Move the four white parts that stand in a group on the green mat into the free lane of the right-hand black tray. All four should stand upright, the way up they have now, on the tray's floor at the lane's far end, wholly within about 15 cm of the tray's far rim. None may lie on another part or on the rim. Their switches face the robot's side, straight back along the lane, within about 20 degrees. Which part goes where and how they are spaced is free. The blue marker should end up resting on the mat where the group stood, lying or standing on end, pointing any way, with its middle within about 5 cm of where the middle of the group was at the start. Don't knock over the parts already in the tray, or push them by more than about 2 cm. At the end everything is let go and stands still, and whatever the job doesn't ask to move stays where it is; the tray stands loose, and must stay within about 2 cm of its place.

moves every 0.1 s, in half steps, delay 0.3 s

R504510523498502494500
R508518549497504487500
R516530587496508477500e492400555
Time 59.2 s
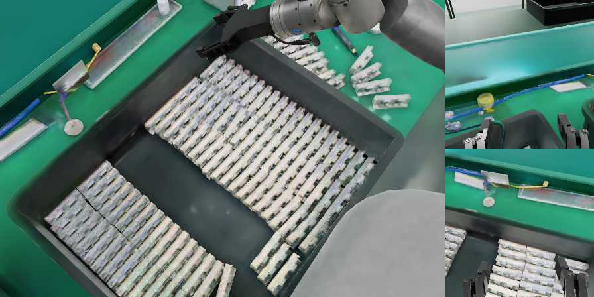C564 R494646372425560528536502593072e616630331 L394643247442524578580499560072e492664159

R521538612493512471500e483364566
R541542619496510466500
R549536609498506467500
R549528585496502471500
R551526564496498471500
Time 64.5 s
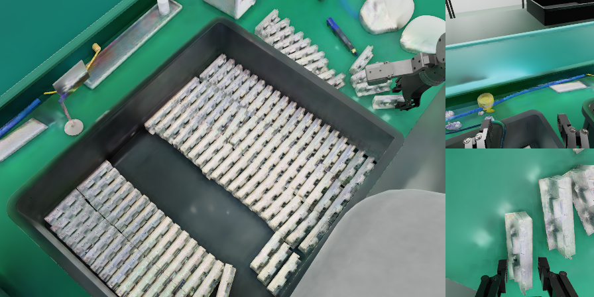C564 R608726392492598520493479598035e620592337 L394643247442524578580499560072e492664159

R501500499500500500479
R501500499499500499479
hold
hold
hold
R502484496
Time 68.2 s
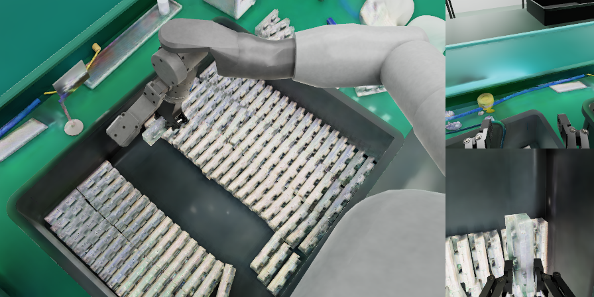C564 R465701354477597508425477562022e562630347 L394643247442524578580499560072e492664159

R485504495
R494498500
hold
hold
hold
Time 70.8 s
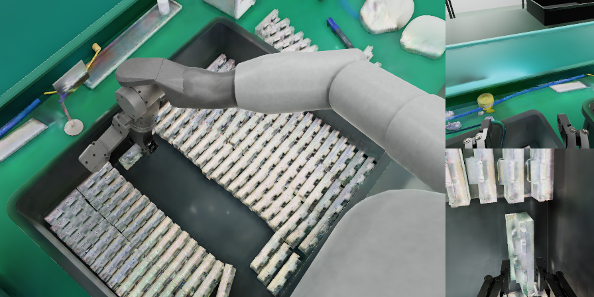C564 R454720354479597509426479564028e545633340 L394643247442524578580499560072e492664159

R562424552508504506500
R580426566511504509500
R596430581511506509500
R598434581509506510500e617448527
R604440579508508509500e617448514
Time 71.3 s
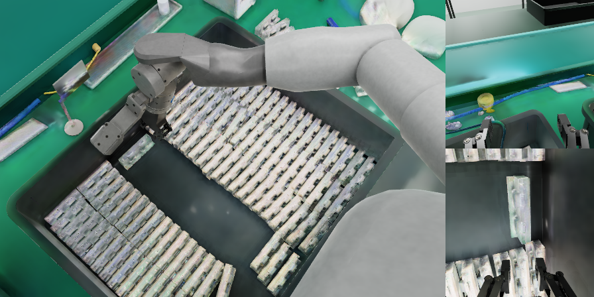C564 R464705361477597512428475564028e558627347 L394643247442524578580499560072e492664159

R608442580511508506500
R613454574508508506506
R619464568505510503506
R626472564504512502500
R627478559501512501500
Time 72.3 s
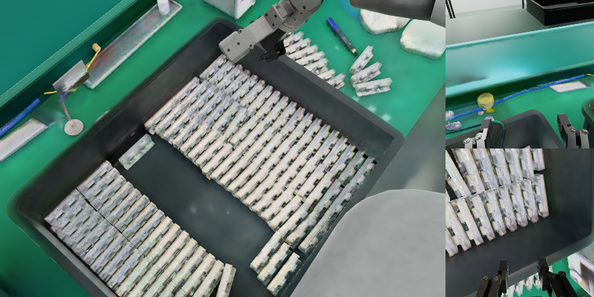C564 R522684396471592526442462572033e610603344 L394643247442524578580499560072e492664159

R644514536496518496500
R640526520495520494500
R637534510493522495500
R632546493490522495500e508462485
R633554484489524494500e502466490
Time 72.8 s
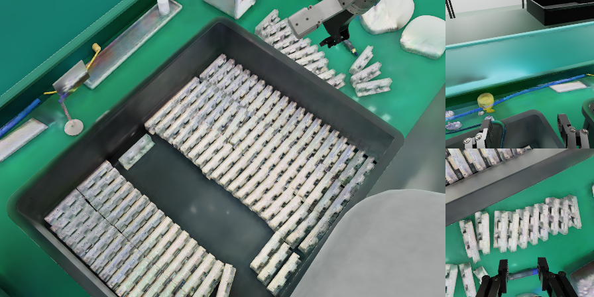C564 R560686407478594527454466582033e621590335 L394643247442524578580499560072e492664159

R634568467488524492500
R630574460486526493500
R597578468488520495500
R566578484493514495500
R526562493496506498500
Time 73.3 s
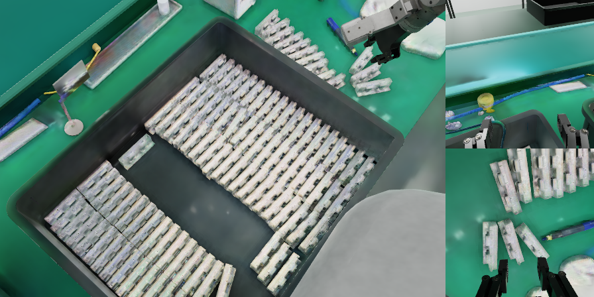C564 R588699403484596522470474592033e623585333 L394643247442524578580499560072e492664159

R508544501
R497520503
R499508499
hold
hold
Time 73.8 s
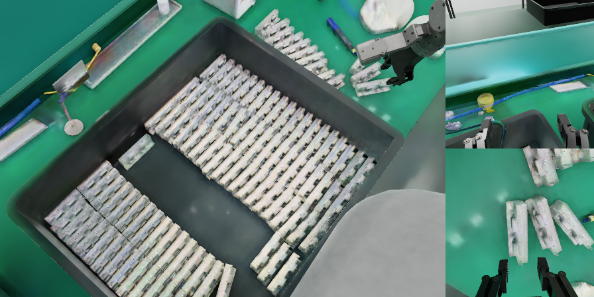C564 R599714401488597519477479595033e621590336 L394643247442524578580499560072e492664159

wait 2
R501510501
R500520503
R498532504
R495540507
R495542507
R497538505
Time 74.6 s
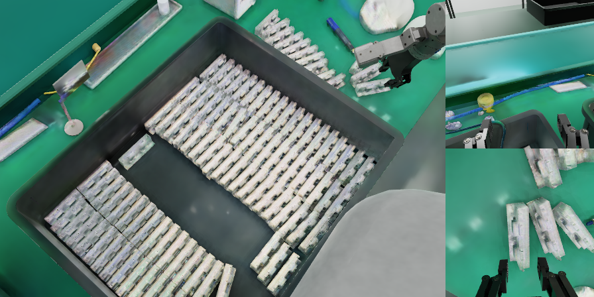C564 R599718402488597519477479595033e619593338 L394643247442524578580499560072e492664159

R498528504
R499520501
R499510501500500500466
R500504500500500500466
R500500500500500500478
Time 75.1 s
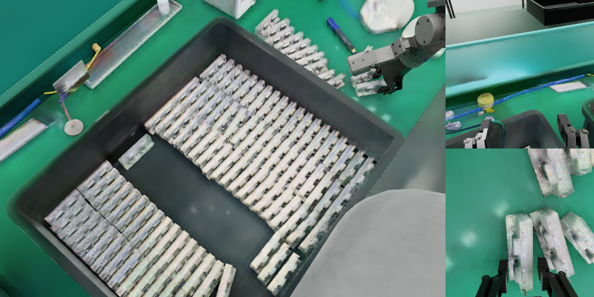C564 R598726403488597519477479595033e616599340 L394643247442524578580499560072e492664159

R500500500500500500479
R500500500500500500479
hold
R502482496
R505464493
R493434498500498500490
R477414501503494500490
R444400515508488503490
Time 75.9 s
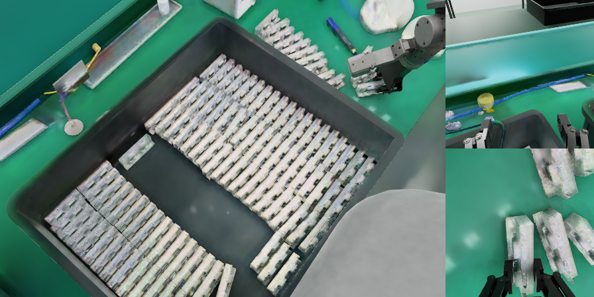C564 R599725402488598518477479595022e617598340 L394643247442524578580499560072e492664159

R422396524510484505490
R399394531511480506490
R395394532514478507490
R388404521512478508490
R387416511510480505490
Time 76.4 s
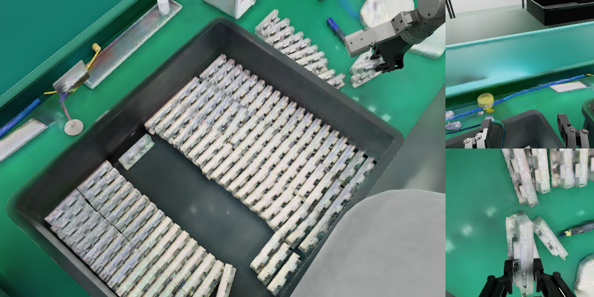C564 R588703404487597521468476592022e622588334 L394643247442524578580499560072e492664159

R381434495510480505490
R373446484508480506490e486508515
R370464465505480506490e482516522
R373482452505482503490
R365494438503482503490
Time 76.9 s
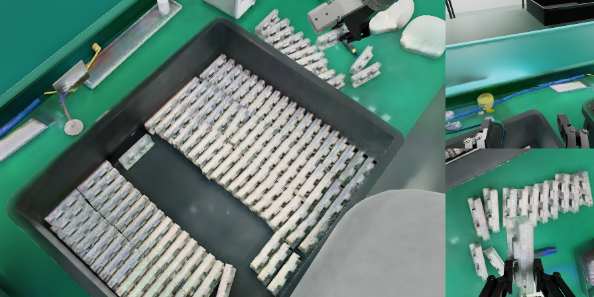C564 R561683407479594527453466582022e622588334 L394643247442524578580499560072e492664159

R360494435502482506490
R361498433501484504490
R365502432500484503490
R366510427500486503490
R371516427499488501490
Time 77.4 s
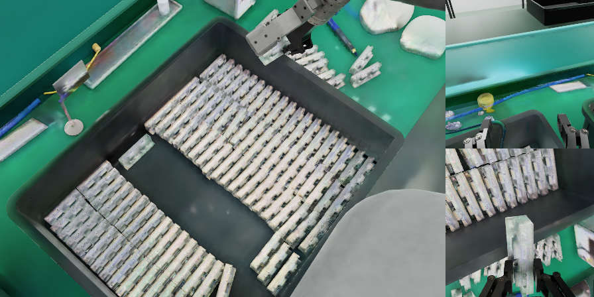C564 R529680394474593527442463572022e614598341 L394643247442524578580499560072e492664159

R376528420494486500490
R383536422493488498490
R389546419492490497490
R393552418490492495490
R398560414491494492490
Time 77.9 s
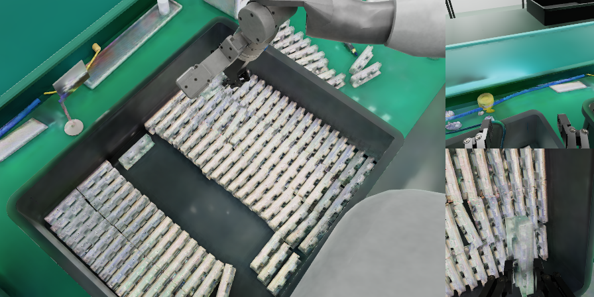C564 R497686375472594522434465566022e594617348 L394643247442524578580499560072e492664159

R400562417489494491490
R414554427491494492490
R427544442495494494490e412506485
R451528463496496496490e438492491
R468514482
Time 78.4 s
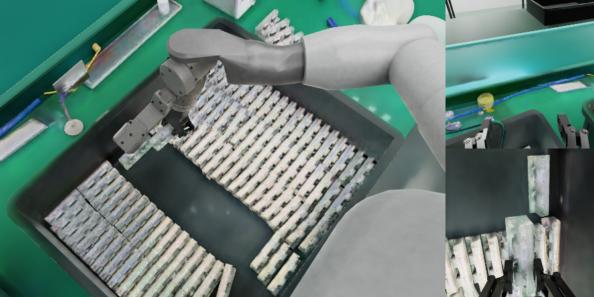C564 R469703352477597511427476564022e566630347 L394643247442524578580499560072e492664159

R485504498
R495500497
R500496503
R498496504
R498498504
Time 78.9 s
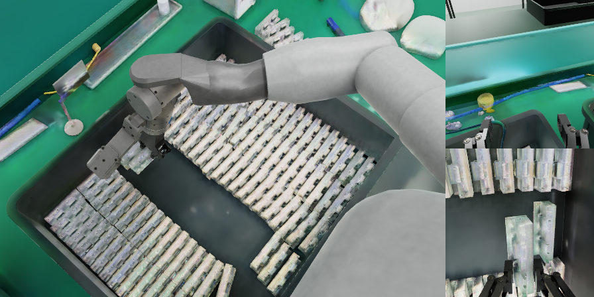C564 R462707346479598508425479563022e555631345 L394643247442524578580499560072e492664159

R500496503
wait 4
R497514503499500499490
R497528505
R497544503
R500556500496502498490
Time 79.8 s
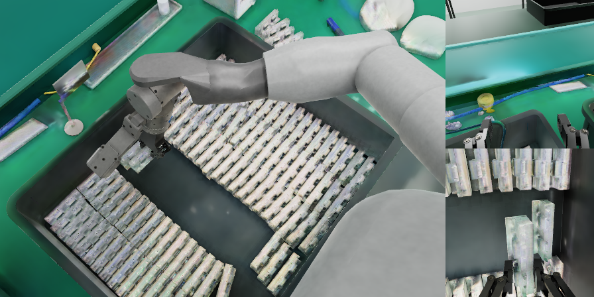C564 R462707347479597508425479563022e554631345 L394643247442524578580499560072e492664159

R497552500e485510489
R496542504e485504492
R488522511
R481508514
R482500513
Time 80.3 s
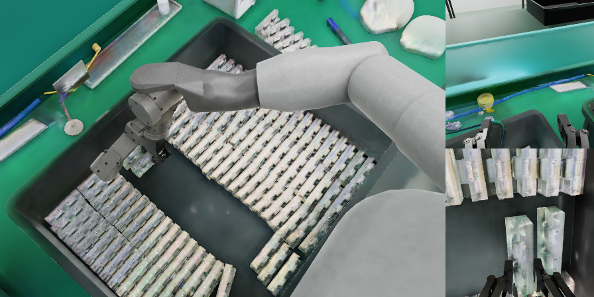C564 R461718348480598507426480564022e552634342 L394643247442524578580499560072e492664159

R488500508
R494502502500500500514
R497502497500498500506
hold
hold
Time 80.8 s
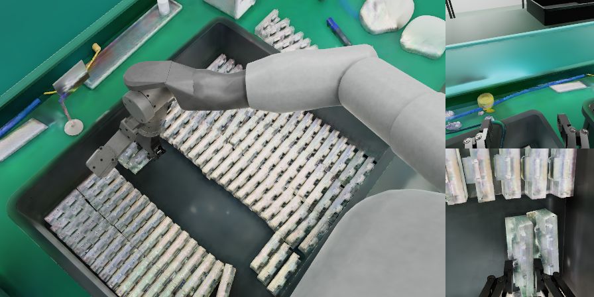C564 R458720351480598507426480564023e548633341 L394643247442524578580499560072e492664159

hold
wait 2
R503484497
R506470498
R522448513503502500500
R535432525506504500500
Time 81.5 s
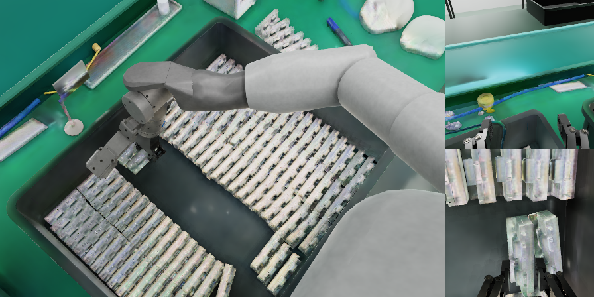C564 R458719351480598507425480564028e549633341 L394643247442524578580499560072e492664159

R558428553511506504500
R575432570515506505500
R590436583518510503500e594446534
R591434585518510503500e593442527
R597438588518508503500
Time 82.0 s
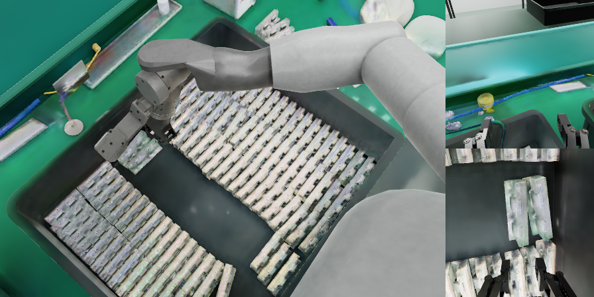C564 R467705357479597513427476564028e559626347 L394643247442524578580499560072e492664159

R602444586515508502500
R607454579513508502506
R609460578510508502506
R618472570506508500500
R622478568504508499500
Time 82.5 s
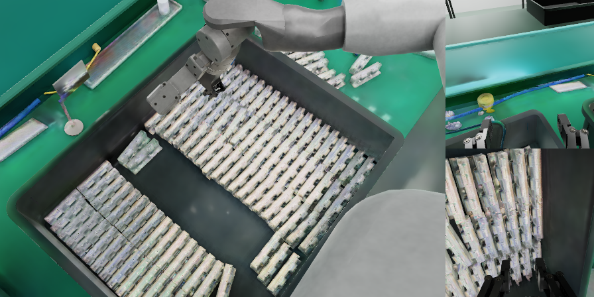C564 R492690379479593529433465565029e584614352 L394643247442524578580499560072e492664159

R628488563502506496500
R631494561500506497500
R637500561499508496500
R641502560498508494500
R639510551496508496500
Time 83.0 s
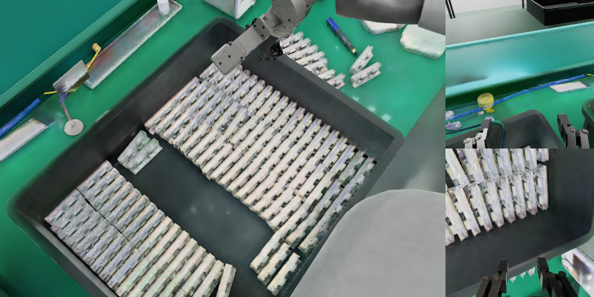C564 R524684398480592533436462567033e608603345 L394643247442524578580499560072e492664159

R639516548496510496500
R639528537496510493500
R637536528495510491500
R635548514494512490500
R634556507492514488500
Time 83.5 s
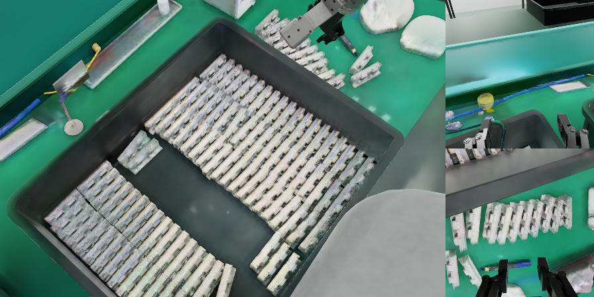C564 R554685410484593532439465571033e619595338 L394643247442524578580499560072e492664159

R632568495491514487500
R630574490492516488500e493490507
R601578493494512490500e482506516
R577580499494508490500
R532564503496504496500
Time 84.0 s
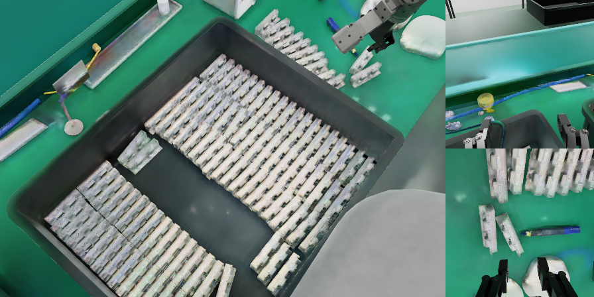C564 R586699412495596528444474579033e622592335 L394643247442524578580499560072e492664159

R515544505
R504522504
R504508499
hold
hold
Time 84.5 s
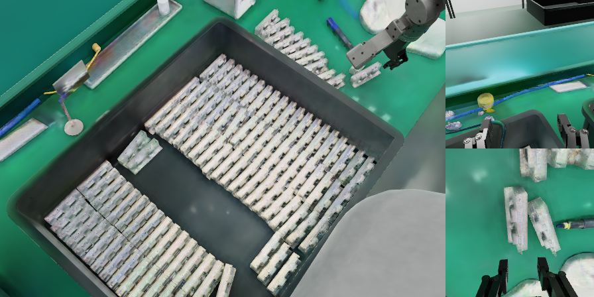C564 R598714413500597525447479582033e618596339 L394643247442524578580499560072e492664159

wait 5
R503510503
R502520506
R501534507
R502540509
R502540509
R502538509
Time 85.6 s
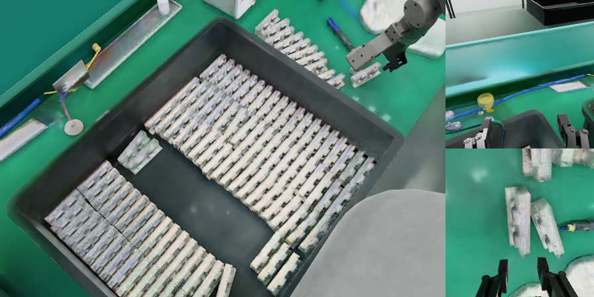C564 R599718414500597525447479582033e616599341 L394643247442524578580499560072e492664159

R501528507
R501520504
R500510503500500500467
R500506500500500500467
R500502500500500500479
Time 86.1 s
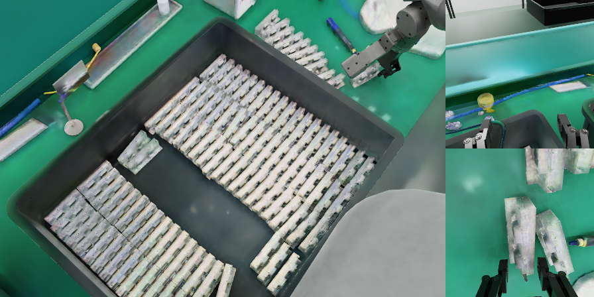C564 R599726416501597525447479582033e612605343 L394643247442524578580499560072e492664159

R500502500500500500479
R500502500500500500479
hold
R500484494
R501466492
R488436489
R472412493503496503490
R439398500505492509490
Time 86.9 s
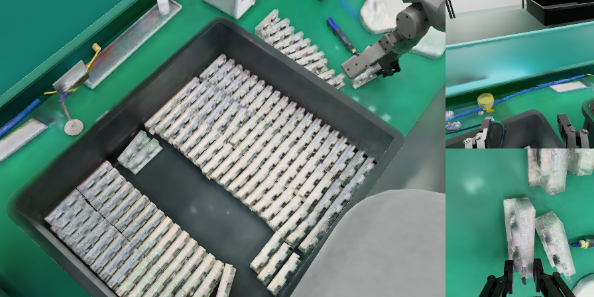C564 R599725415501597524447480583022e613604343 L394643247442524578580499560072e492664159

R420392506508492509490
R402390510509490510490
R396388509508488512490
R392398502508488512490
R390406496509490510490
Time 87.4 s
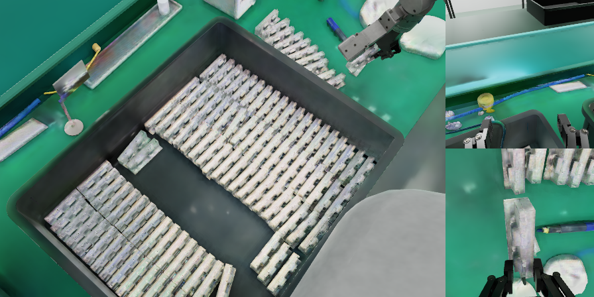C564 R588703413497596527444476579022e620593337 L394643247442524578580499560072e492664159

R386424480507490507490
R383436473505490509490
R375456455505490509490
R373468447505492506490
R369484434502492506490
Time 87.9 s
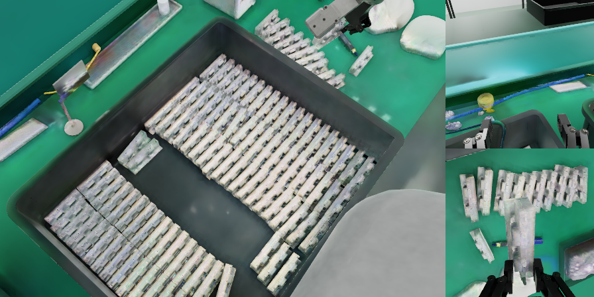C564 R562681411488594531440468573022e621591336 L394643247442524578580499560072e492664159

R367490428504492507490
R370498423504492504490
R372502424503492503490
R375512421499492501490
R379518420497494500490e410580531
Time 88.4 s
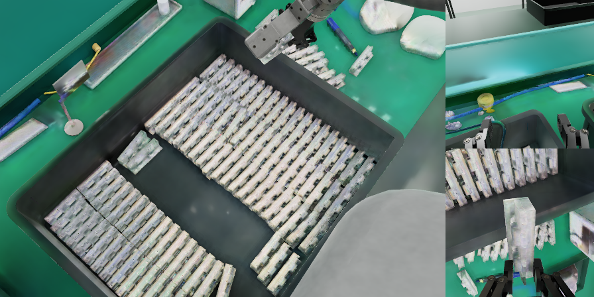C564 R528677394483592535437462568022e611601343 L394643247442524578580499560072e492664159

R385532418497494497490e401576524
R391548412495494497490
R399554416493492493490
R400558417492494491490
R405566416492494491490e378520498
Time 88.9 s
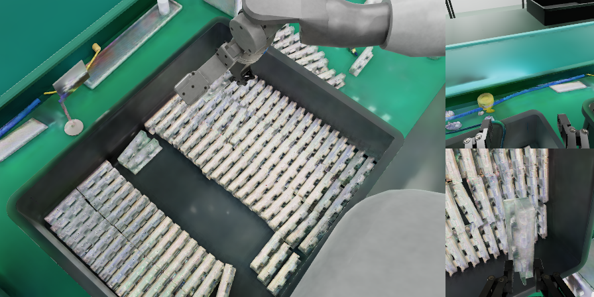C564 R499685374483593533433465565022e589616350 L394643247442524578580499560072e492664159

R407570416492494488490e376512490
R423556437496494490490
R434548443496496493490
R457534463498498494490
R473520476e457486493
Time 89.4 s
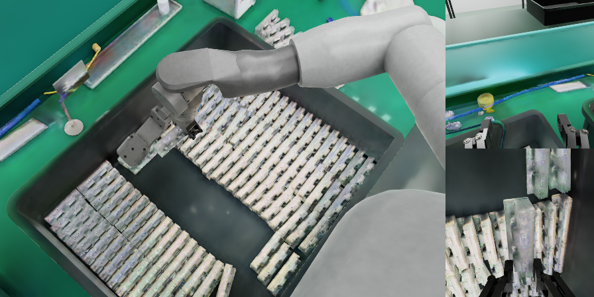C564 R478700354490596526427475564022e563624349 L394643247442524578580499560072e492664159

R489508494e477478501
R494494508
R497494505
R497496503
R497496503
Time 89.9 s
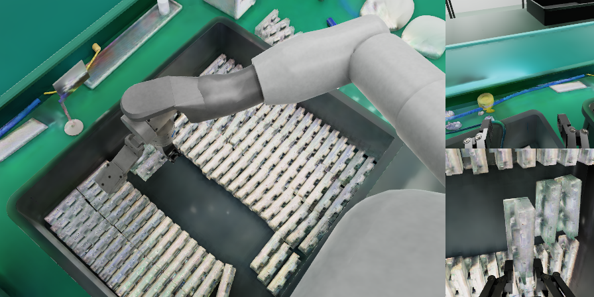C564 R470707347493597524425479563022e550625346 L394643247442524578580499560072e492664159

R497496503
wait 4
R500510503497500497490
R500522506
R500538506496500496490
R501550501496500496490e485508492
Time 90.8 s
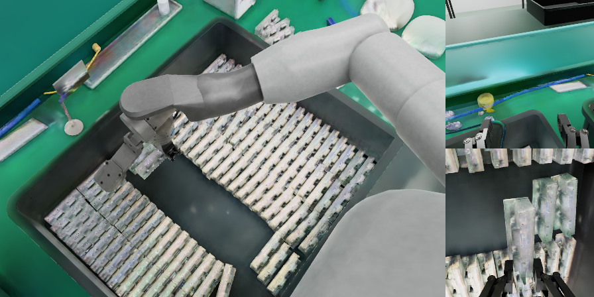C564 R470707347493597524425479563022e550625346 L394643247442524578580499560072e492664159

R501548501e488506492
R502538506
R501526501
R504522496
R501512499499500499514
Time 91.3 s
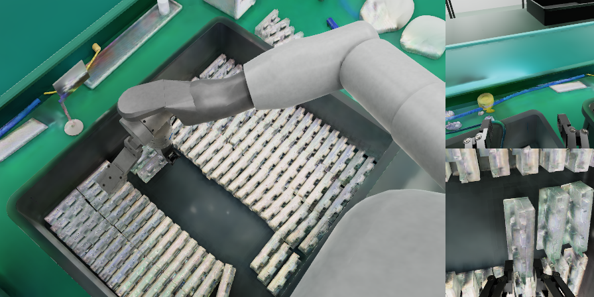C564 R469716349495597522425482564022e547627344 L394643247442524578580499560072e492664159

R503506497499500499506
hold
hold
hold
hold
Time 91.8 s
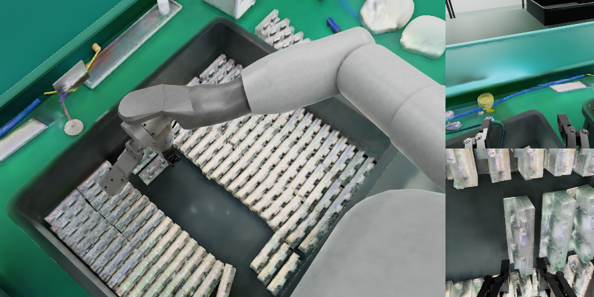C564 R469719349496597522425482564028e546628343 L394643247442524578580499560072e492664159

R502488496
R502474493
R510450505501500504500
R520434517502500506500
R541428546505502509500
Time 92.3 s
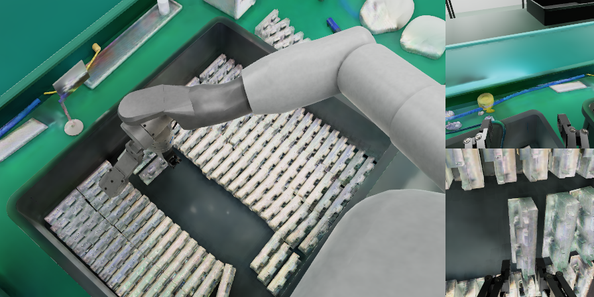C564 R469718348496598521425483564028e548627344 L394643247442524578580499560072e492664159

R554428567508504515500e590446541
R573432585509506516500e613446534
R579432593509504516500
R584438592506504513500
R588444590506504513500
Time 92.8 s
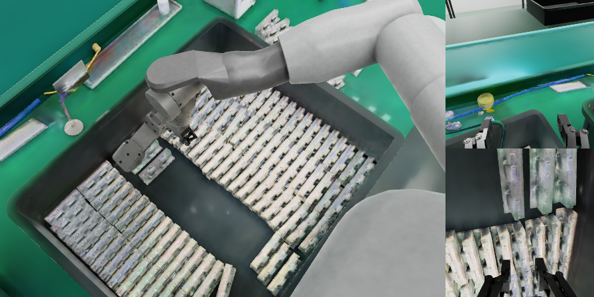C564 R481701360488596525428474564028e566617351 L394643247442524578580499560072e492664159

R592452586505502512506
R600460586502502509506
R604470582502500506505
R607476582
R613488576500498500500
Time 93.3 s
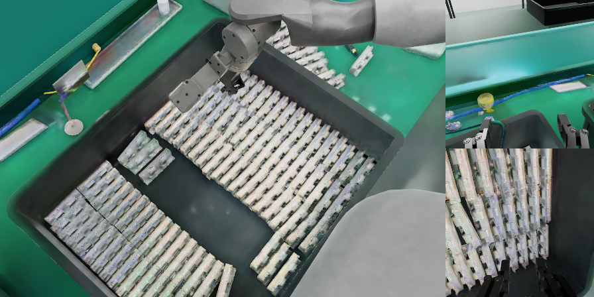C564 R504687382477593529432464564032e594607350 L394643247442524578580499560072e492664159

R617492578500498500500
R624498577497498497500
R624502574497496497500
R623510567498498494500
R625518560498500494500
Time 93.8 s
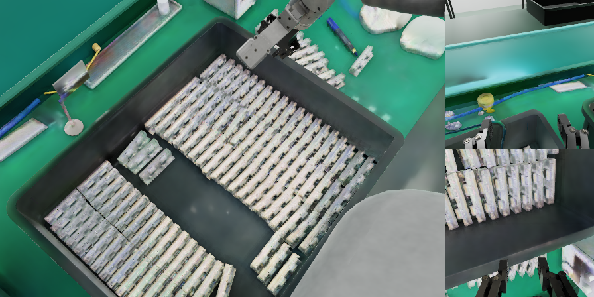C564 R528684399475593528430463561033e612600343 L394643247442524578580499560072e492664159

R623528549496498493500
R626536543496500490500
R624548532496500490500
R625558523494500490500
R627568513492500488500
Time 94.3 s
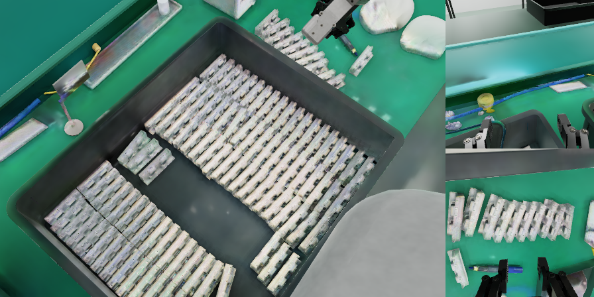C564 R561689415478595524426468559033e618597339 L394643247442524578580499560072e492664159

R621574508494500487500
R589578504495500488500
R556578506496500493500
R521560506
R510542505
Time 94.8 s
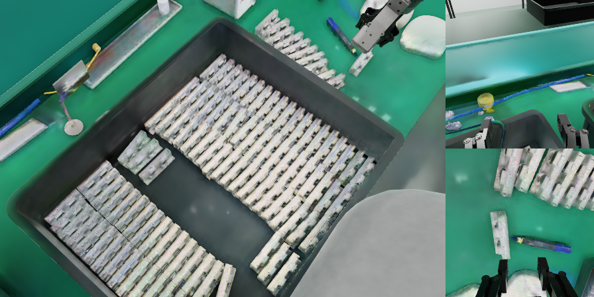C564 R590705419486597519423477560033e616599341 L394643247442524578580499560072e492664159

R503520503
R501508499
hold
hold
R503510503
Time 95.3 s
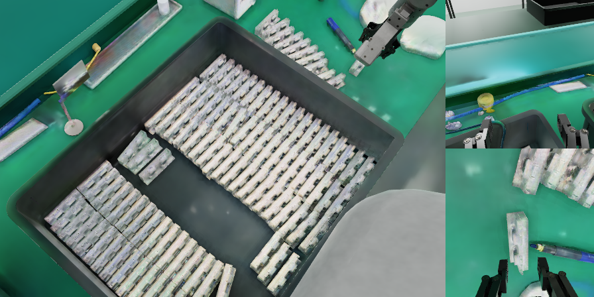C564 R592714420487598518422479559033e611604344 L394643247442524578580499560072e492664159

R501522504
R498534504500502497500
R497542505
R497542505
R498540504
R501530504
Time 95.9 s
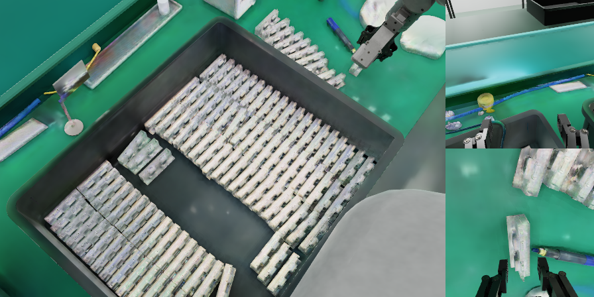C564 R591720421488598519423479560033e607607346 L394643247442524578580499560072e492664159

R501520501
R503510500500500500466
R500504500500500500466
R500502500500500500478
R500502500500500500478
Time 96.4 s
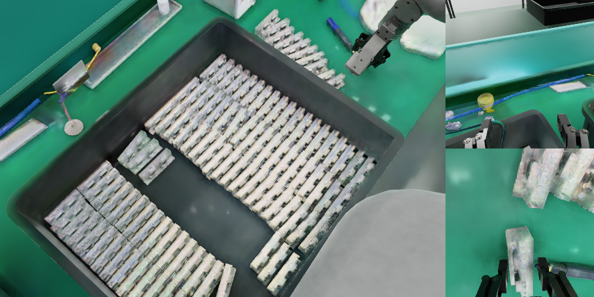C564 R591727422488598518423479560022e603612347 L394643247442524578580499560072e492664159

R501502499500500500478
hold
R503484497
R505468493
R493436493
R479414492503500503490
R445398495505500509490
R420394494505500512490
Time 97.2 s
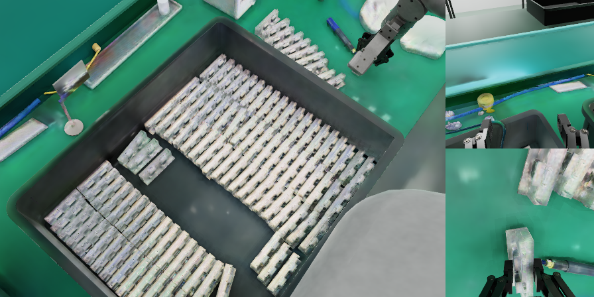C564 R592721420490598517423481560022e607608345 L394643247442524578580499560072e492664159

R398392494508500515490
R393394493509500513490
R392404483508500512490
R390416475506500510490
R389432462506500510490
